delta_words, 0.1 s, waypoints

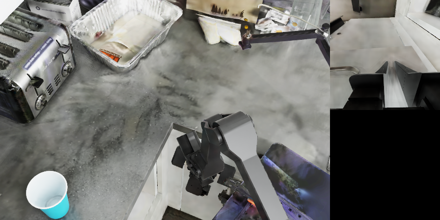R 126 1154 593, 15 85 50, -92 -6 39, 15. Camera 1022, 0 82 57, 100 0 0

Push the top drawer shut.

R right 10 down 2 away 26 tipaway 1 tipright 1 open 1
